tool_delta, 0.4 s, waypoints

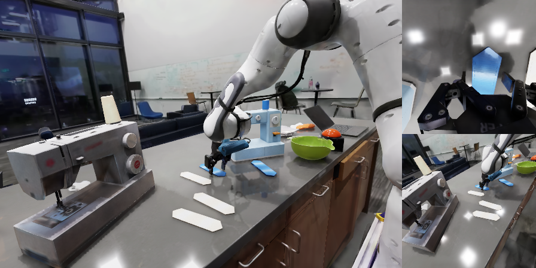R 48 405 850, -12 98 17, -82 0 -58, 72. Camera 414, -2 25 97, 100 7 0

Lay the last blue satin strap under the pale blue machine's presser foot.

R500500501500500499456
